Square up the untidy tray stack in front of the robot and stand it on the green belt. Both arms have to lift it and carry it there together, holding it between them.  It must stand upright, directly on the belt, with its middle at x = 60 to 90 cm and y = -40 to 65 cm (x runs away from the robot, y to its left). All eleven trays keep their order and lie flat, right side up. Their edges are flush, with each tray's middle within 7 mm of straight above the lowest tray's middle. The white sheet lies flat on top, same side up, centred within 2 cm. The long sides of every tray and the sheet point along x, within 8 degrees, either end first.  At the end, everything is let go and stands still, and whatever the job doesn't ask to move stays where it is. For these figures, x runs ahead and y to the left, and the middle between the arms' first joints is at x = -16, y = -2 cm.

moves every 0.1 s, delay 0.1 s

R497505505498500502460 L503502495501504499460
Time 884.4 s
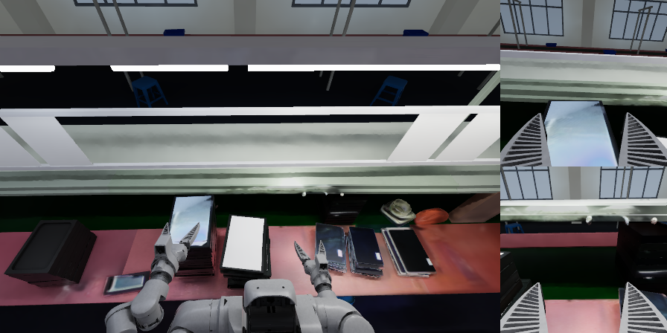C548 R573766364498536593600501502119e557715203 L427708355501537593600494501119e411726222

R494511510496500503460 L506504490501508498460
R487521521492500507460 L511506480502516497460e542509473
R482528530489500510460 L517508472503522496460e559506461
R474537543485500513460 L526519453503535494460e571518469
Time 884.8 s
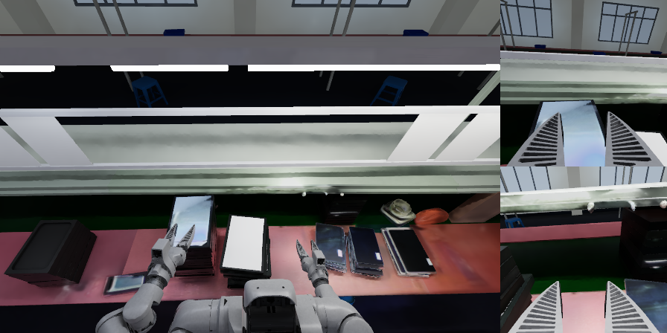C548 R569774369495545589600507501054e556727211 L430708353511534593599492491055e416731222

R471543552482500516460 L536528432504548492460e571494452
R464555564477500520473e495581645 L548537404505565489472e548443430
R457562575474500523492e537563658 L560548375507582488491e494346423
R451577582468498525500e543539667 L571574348509593493500e439280460
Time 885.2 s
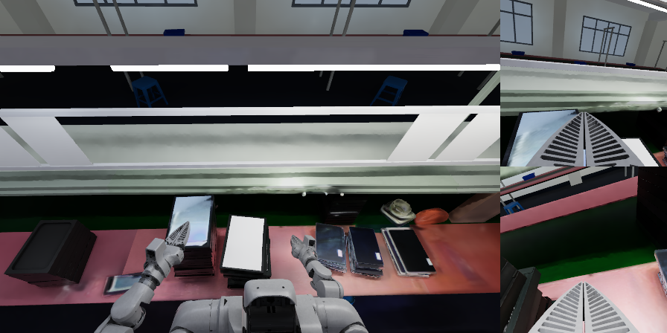C548 R558793383485562577596527496000e554753244 L434703355530522593595483474000e422729216

R447593589461498530500e542516683 L584605323511603499500e388247531
R461572574467498524500e537506652 L579615327508594505500e385254543
R477542557476498517500e534498613 L571623335505583510500e386268557
R492516538486499509500e529494569 L564624346502572512500e393295572
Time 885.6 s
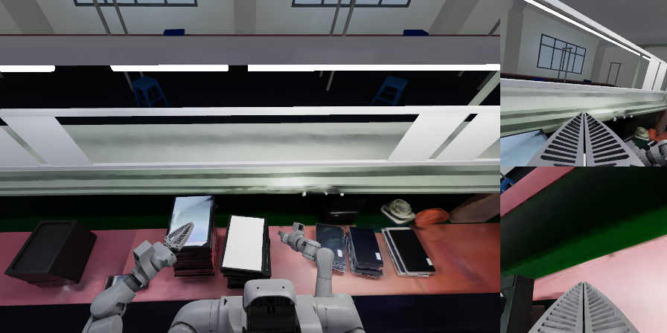C548 R543817400468577556588546487000e562762278 L440697348561504579578480441000e420711207

R491532523484500511500e522488557 L576649362502554515500e409348572
R479560512476501518500 L588669380503536516500e429408564
R479559506477501518500 L591669397503520514500e455462544
R482548504481501516500e523471560 L591655415505506512500e481508519
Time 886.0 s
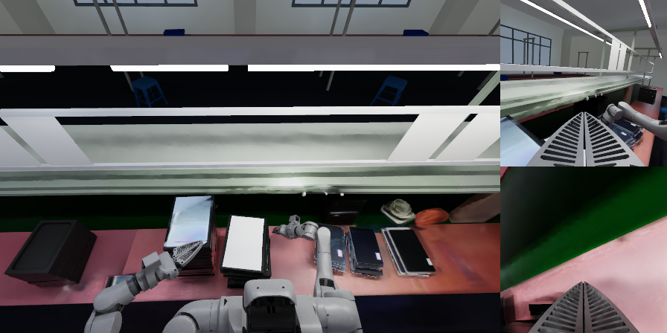C548 R536834406453581533578556474000e570757304 L450720336578509562562489422000e406681209

R492531503487501510500e521475544 L577613436505499508500e498528502
R507518506492502504500 L558565462506495504500e510532490
R504506507497501502500 L527521487505496501500e509518491
R503501505 L503501502503498500500
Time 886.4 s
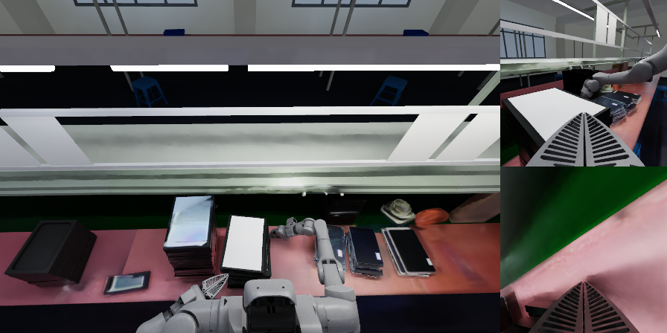C548 R531847405442579519570561463000e575749320 L473756319577514563564498423000e403684211

R502499503 L499498502
R502500501
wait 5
Le490494510
Le481489520
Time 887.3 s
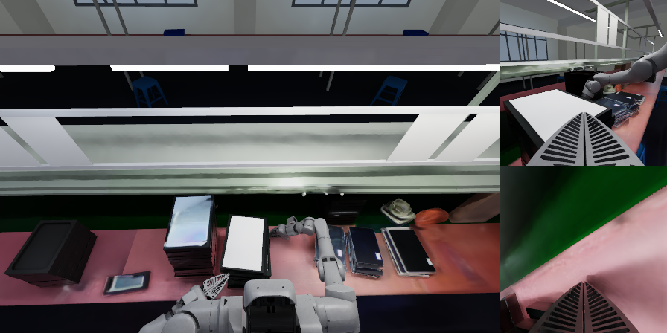C548 R531847407442579519570561463000e575747322 L473756320576513564565500424000e403685211

L501502497e477486527
L501502497e477486530
L501501498e477486534
Le476486538
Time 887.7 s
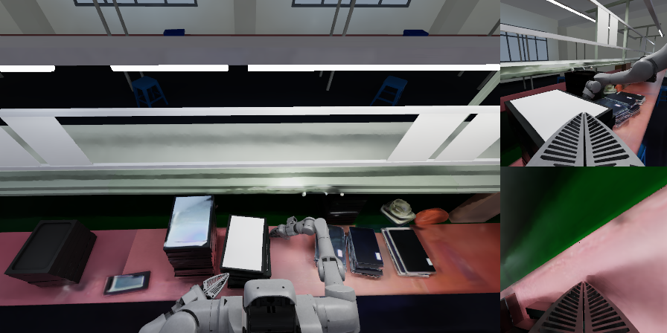C548 R531847406442579519570561463000e575747322 L473756320576513564565500424000e396682219

Le477487541
Le478489543
Le480490546
L502499500e482491548
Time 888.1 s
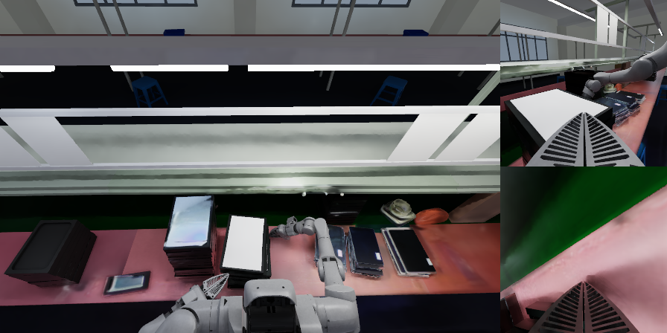C548 R531847406442579519570561463000e575747322 L473756320576514564564500423000e390678230

L502499500
L502498500
L500498502
L500498502
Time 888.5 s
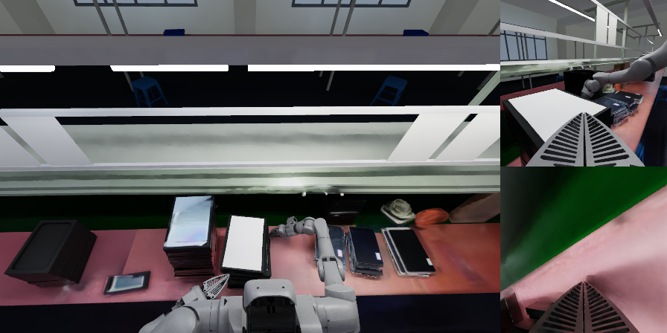C548 R531847406442579519570561463000e575747322 L473757319576514563564499423000e386676238

hold
hold
hold
hold
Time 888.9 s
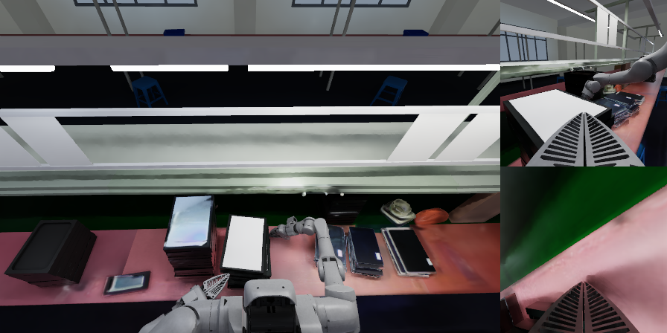C548 R531847406442579519570561463000e575747322 L473756319576513564564499423000e385676240

hold
hold
hold
L501508499500497500500
L502516497500494500500
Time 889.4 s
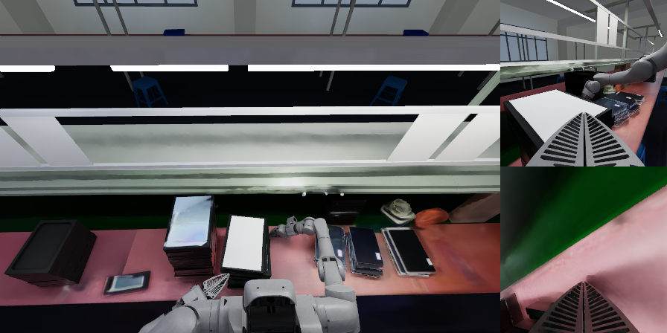C548 R531847406442579519570561463000e575747322 L474757319576513564565499424000e386677239

L503530496501488500500
L503542496501483501500e520548459
L501558500500477501500e537563443
R500500500e508501496 L498572501497471500500
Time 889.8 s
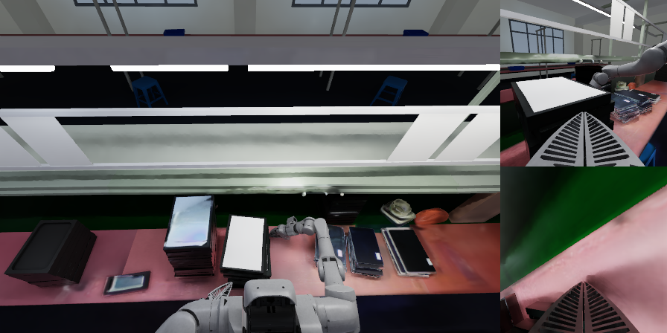C548 R531847406442579519570561463000e575747322 L477772313563515576577497437000e392691229

R499500499e509502495 L488578507491467497500
R504500501 L480580509484465494500
R497499499 L476579508480466492500
R495501495 L476577506478468491500
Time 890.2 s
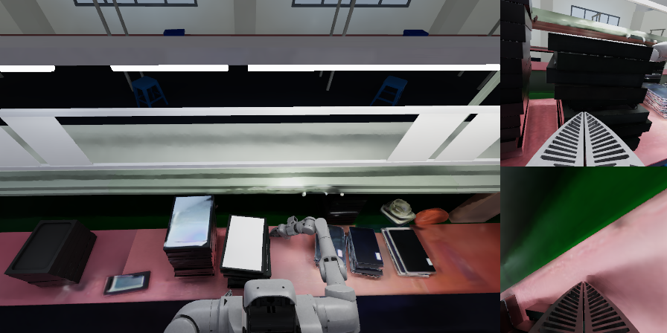C548 R532847407442579520570560463000e577748321 L473802311526528592596484477000e414713211

R495501496 L478571508479471491500
R494500495 L482566509480473492500
R493500495e508503493 L488555521484477493500
R492499495e510503493 L494546531487481493500
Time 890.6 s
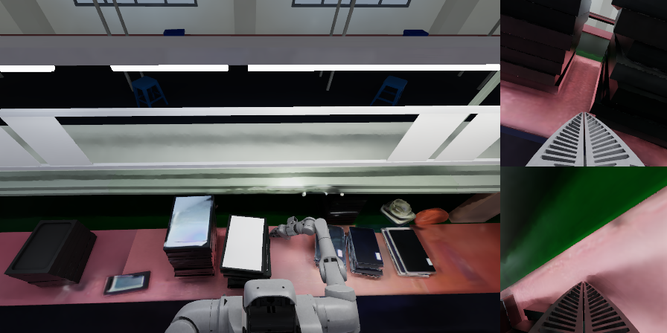C548 R531847406442579520571560463000e577748321 L464830313495553585594473523000e428723208

R499502495 L500530531491487495500
R497501494 L505519527494492497500
R492501491 L510509522498496498500
R490500491 L514503519
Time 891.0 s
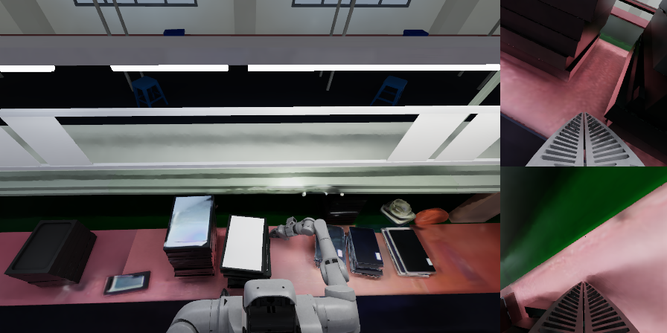C548 R531847405443580520571560463000e579749318 L463842323484563576587472541000e436732211

R488501489 L515501516
R487501488 L516500517
R488500489e508505488 L516499517
R488500490e509504489 L516499516
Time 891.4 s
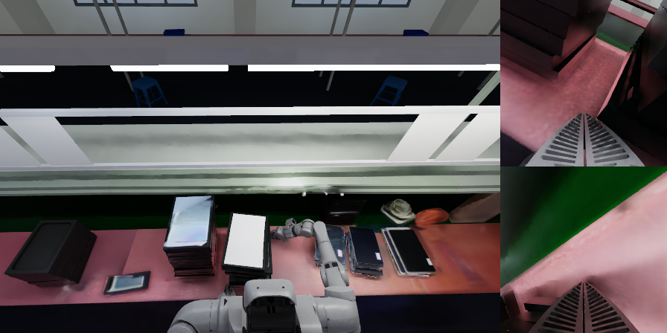C548 R528846403443579520571560463000e579751315 L468842328483563576586472542000e440736214

R499502491499501500500 L511499512
R502503489499502501500 L507499509500502500500
R509503485498505501500 L508499511501505500500
R514503482498507501500 L509499514502507500500
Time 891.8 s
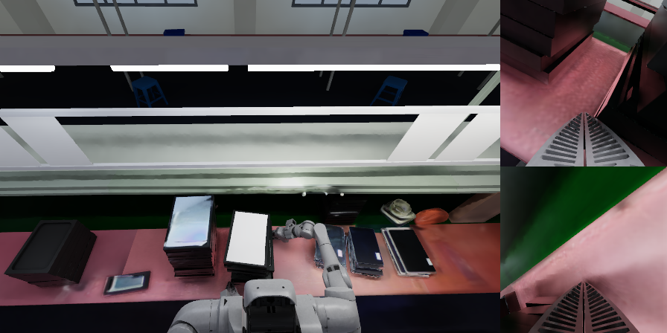C548 R530846403444579523570560461000e582753310 L470843331484563576587472542000e441738216

R519504479498509501500 L511499518502509500500
R522505475498511502500 L511499518502509501500
R522506473498511502500 L512498520502509501500e493506509
R521507471497511501500 L513498520503509500500
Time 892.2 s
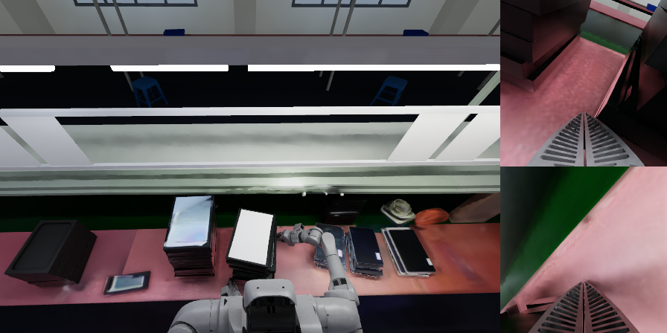C548 R542845400448579532563561452000e586757298 L471843337490561579591473532000e437740218

R516506472497509501500 L513498519503509500500
R500500500500500500500 L500500500500500500500
R500500500500500500500 L500500500500500500500
R498496499 L503500499
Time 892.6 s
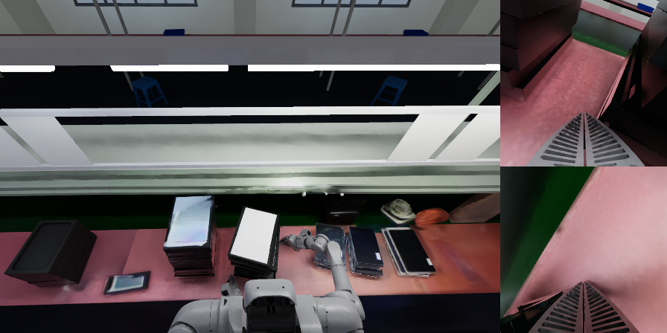C548 R550846397452580536559560446000e588758289 L472843339493560580592474528000e435740220

R494501491 L505499503
R488501493 L503500502
R489500494 L503500501
R489500494 L503499502
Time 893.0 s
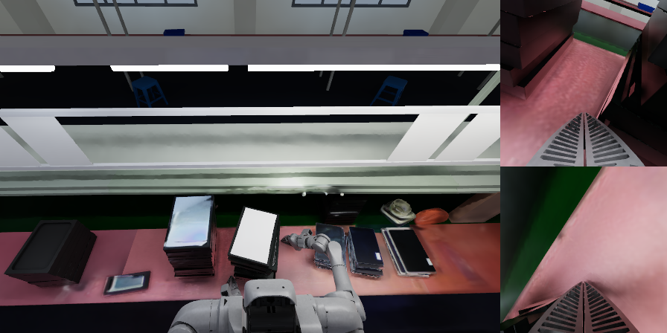C548 R552846397454580538559560446000e589758289 L472843339493560580592474528000e435740220

R485500502498499503500 L503499500499498499500
R485500510498498503500 L502499499499496498500
R480499522498498504500 L500499497498492497500
R470499527498497505500 L498500495497489496500
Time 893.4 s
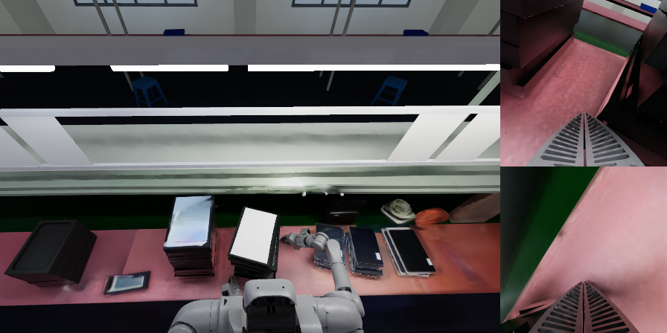C548 R549847399451580535558559445000e588758292 L472842339491561579591473531000e437740219

R471497517499497504500 L503499499498492497500
R477495505 L507499504499496498500
R480498494 L508499507
R482500489 L509500508
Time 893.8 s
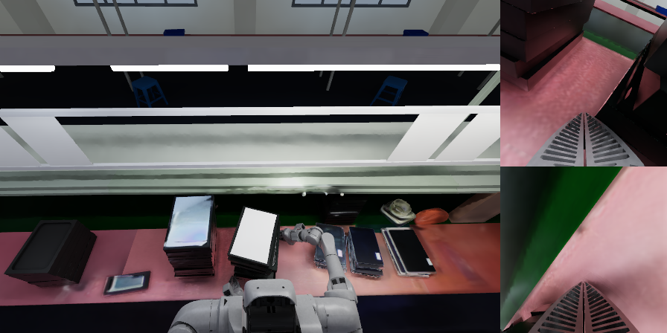C548 R541846404448579533557561445000e584756300 L473842338486563576587471540000e442741219

R485501489 L508499507
R485501489499498502500 L508498506
R486501489499497502500 L508498506
R486501489499497502500 L508498506
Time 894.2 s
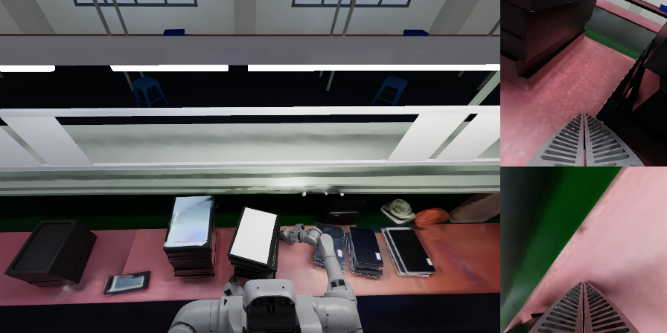C548 R541846404450579535557561445000e584757298 L473843339485564576587472541000e443742219

R486501489499497502500 L508498506
R486501489499497502500 L508498506
R486501489499497502500 L508498506
R486501489499497502500 L508498506
R486501490499497502500 L508498506
R486501489499497503500 L508498506
R485501489498497503500 L508498506
R485501489498497502500 L508498506
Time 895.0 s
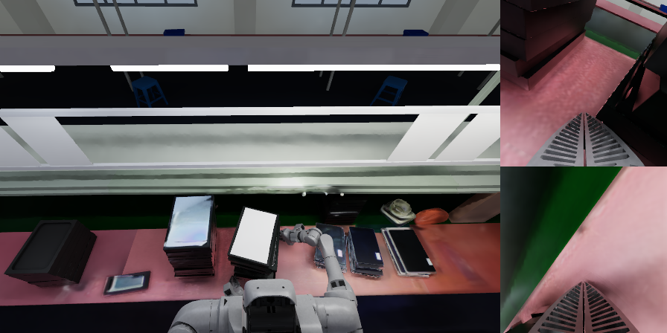C548 R541846404450579535557561445000e584757298 L473843339485564576587472541000e443742219

R486501489499497502500 L508498506
R486501490499497502500 L508498506
R485501489499497502500 L508498506
R485501489499497502500 L508498506
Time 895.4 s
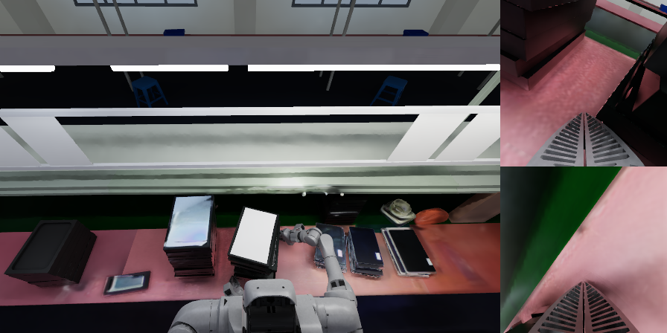C548 R541846404450579535557561445000e584757298 L473843339485564576587472541000e443742219

R486501489499497502500 L508498506
R486501489499497502500 L508498506
R486501489499497502500 L508498506
R487501486498498502500 L510498508501502499500
R489501482498499503500 L511498510502504500500
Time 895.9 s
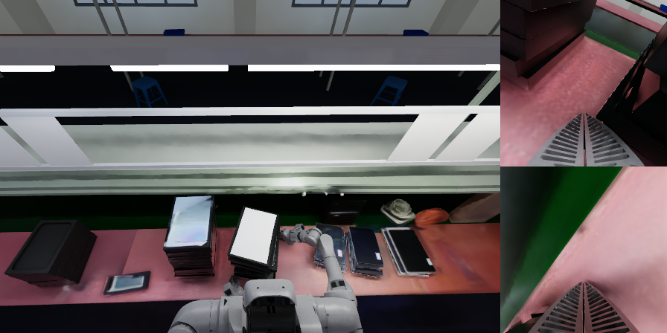C548 R541846404450579535557561445000e584758297 L473843339485564576587472541000e442742219

R493501478498500503500 L511499511502506500500
R496501476499501503500 L511498512502507500500
R497502475 L512499513502507499500
R496503476498500502500 L512499513503506499500
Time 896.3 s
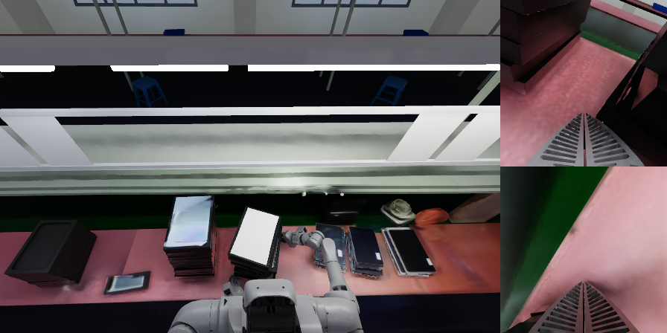C548 R545846401451579537555561443000e585759292 L473843340488562577589473536000e440742220

R493502479 L512499511502505499500
R490502481498499503500 L513499510502504499500
R487501485499498503500 L513498510502503499500
R485501487499498503500 L513498509501503498500
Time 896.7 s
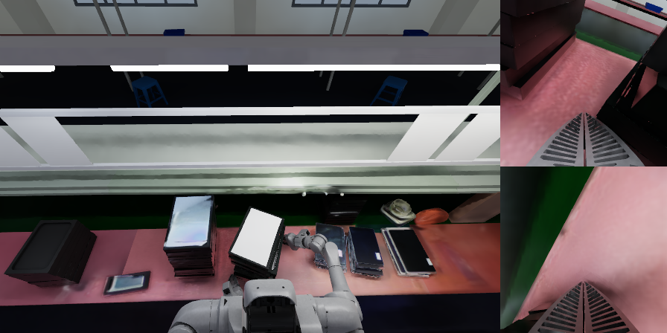C548 R547846398452579538553561441000e586759288 L472842340490561578591474532000e438742221

R500500500500500500500 L500500500500500500500
R500500500 L500500500
R494500502 L501501495
R493500502 L501501495
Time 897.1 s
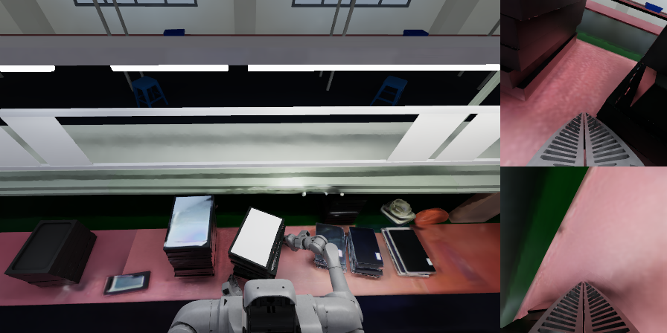C548 R548847397452579538553561441000e586759287 L472842340490561578591474532000e437741220

R493499501 L500500497
R495500499
R495500499
R494500499
R492500496 L503499502501501499500
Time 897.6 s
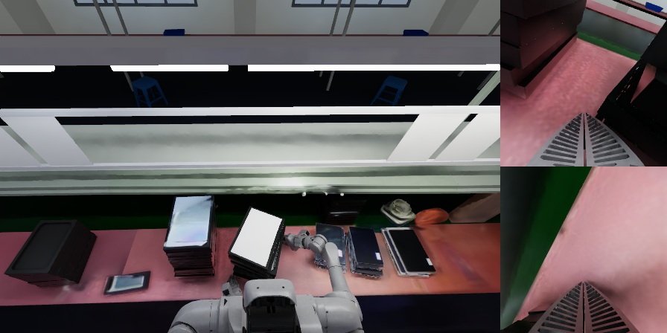C548 R547847398452579538553561441000e586759287 L472843339490561578591474532000e437741220

R493500495500499500500 L505499506501502498500
R497500491 L506499507501503498500
R501501487500500501500 L508499509502505499500
R504501485499502501500 L509498509502506500500
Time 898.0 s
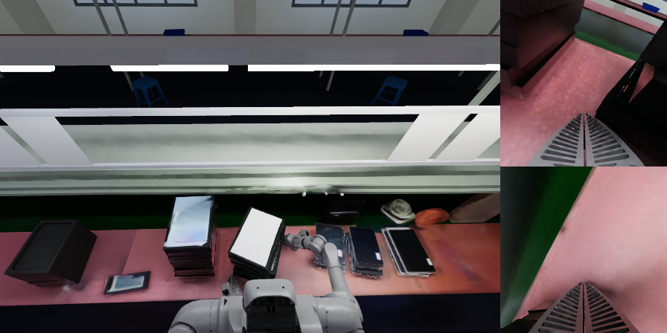C548 R547846397453579539553561441000e586759286 L472843340492561579592473530000e436741220

R505501484499503501500 L510498508502506500500
R503502486 L510498506502506500500
R499502488499501502500 L509498505502505500500
R503498494 L502497501502503500500
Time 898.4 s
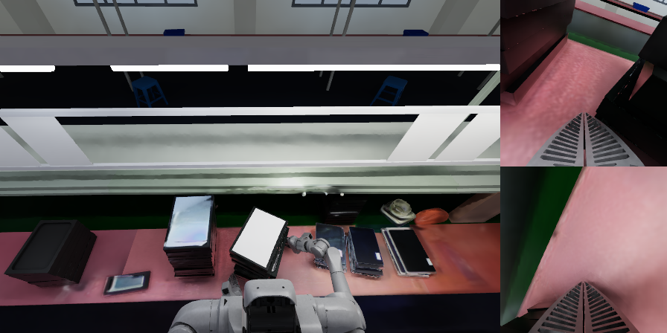C548 R551846394455579541551561439000e587759281 L473843342496559580593474524000e434741222

R509496499 L495497498
R511488503e515495506 L490495495503501500500
R513481507e517494505 L486494493503500501500
R509487505 L491498494
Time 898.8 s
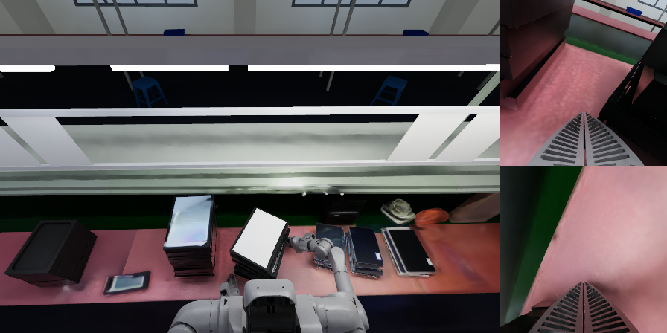C548 R555843394453579540550561438000e590759282 L471841341498556583594473521000e432740221

R503495502 L496500497
hold
hold
hold
hold
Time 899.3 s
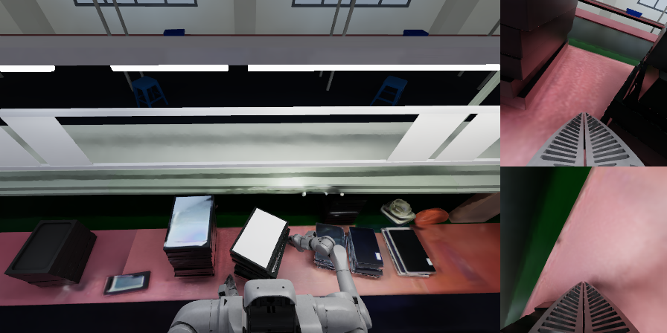C548 R556841395454579540550561439000e592758282 L470841340498556583594474521000e431739220

hold
hold
hold
R502496503502498502540 L503495496502502501500
R504491506503496504540 L506490491504505502500
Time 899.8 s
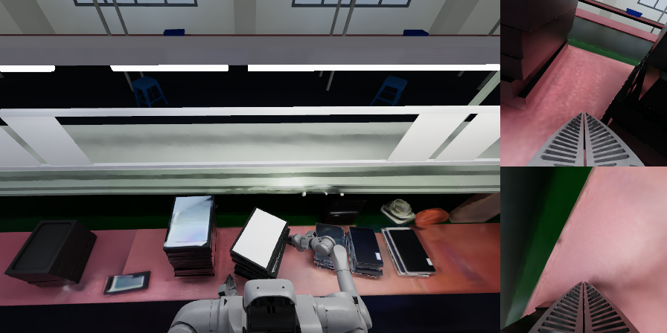C548 R556841395453579540550561439006e593757283 L470840340498555583594474520000e430739220

R510480511507492509538 L512480480508510503500
R515471516510489512515 L516472473512513504500
R511456520513485515506 L521456469515518505500
R500442523515483518500 L525443471518521506500
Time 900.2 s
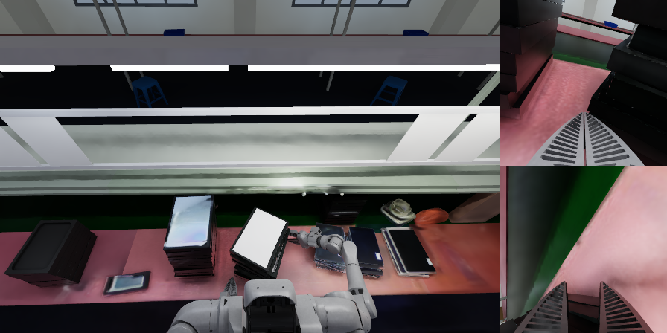C548 R558832400437566541547574452048e599753293 L475830333508543590597478502000e426734218

R477426523514483519500e516469556 L525431486517520506500
R458414522514484519500e510473546 L524426500515518506500
R457415522514486517500e504478536 L523427507513516504500
R460430517511489513500 L521437505511514504500
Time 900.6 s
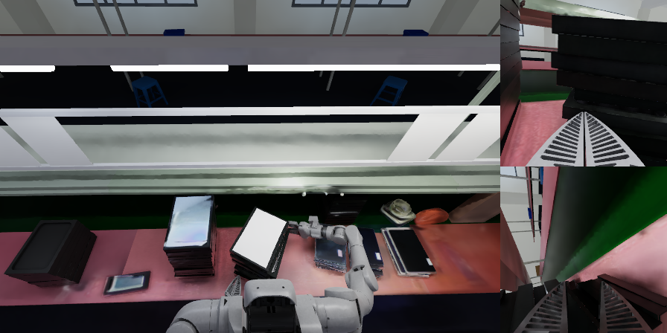C548 R545807406415541534534591476048e603744311 L484802330530523593595490472000e416724216

R468448513508492509500 L517451504509511504500e483480501
R471459508507493508500 L514462503507509503500
R478476498504495505500 L511479506503505501500
R484488491502497502500e510500490 L511490510501503501500
